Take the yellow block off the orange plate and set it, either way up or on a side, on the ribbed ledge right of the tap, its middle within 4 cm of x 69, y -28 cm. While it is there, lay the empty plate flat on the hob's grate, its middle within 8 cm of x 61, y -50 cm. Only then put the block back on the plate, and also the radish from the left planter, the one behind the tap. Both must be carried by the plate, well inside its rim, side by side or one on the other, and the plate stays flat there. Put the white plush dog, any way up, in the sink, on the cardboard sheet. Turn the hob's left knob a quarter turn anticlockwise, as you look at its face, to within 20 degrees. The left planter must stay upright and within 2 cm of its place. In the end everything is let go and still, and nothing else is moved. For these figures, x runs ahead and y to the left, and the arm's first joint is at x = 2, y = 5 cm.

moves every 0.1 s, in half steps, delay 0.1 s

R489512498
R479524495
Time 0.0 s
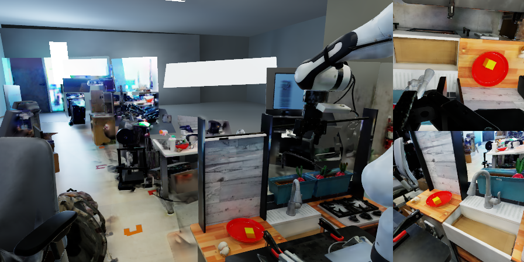C513 R611570492492600497408492461087e625471378

R458550494502504499500
R440570492503506498500
R414598488504508499500
R398618486504510499500
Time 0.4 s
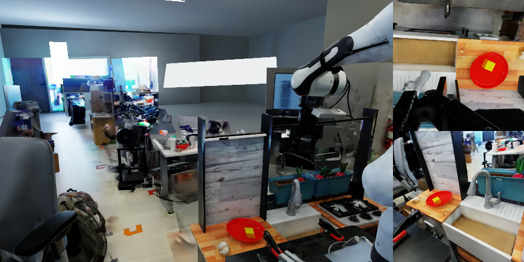C513 R606576491493600498408493461087e624471380

R388632483504512499494
R384640481504512499494
R383640482503512500493
R383640482503512500500
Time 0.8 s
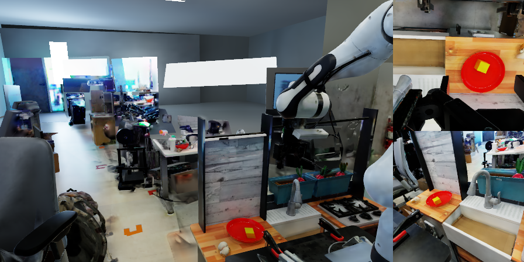C513 R588598488495600500407496464081e619472389

R385640485503514500500
R385640485503514500500
R383642487503514500500
R383644487504514499500
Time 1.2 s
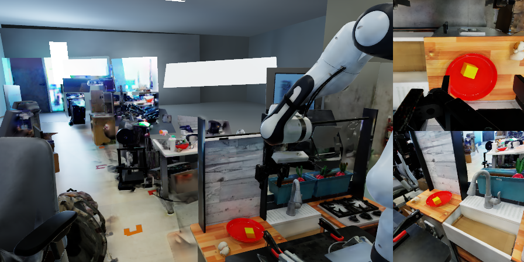C513 R571618484495600502405496469079e609476403

R384644491503512498494
R382644495503512498494
R381644501503510498493
R379646505505510496500
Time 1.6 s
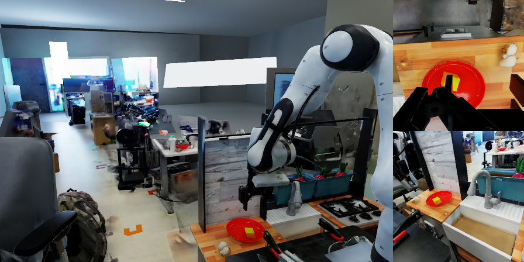C513 R553638480496600503404497474073e596486416

R384644508505510496500
R389642512506510495500
R409622515506508495500
R424602519505508496500
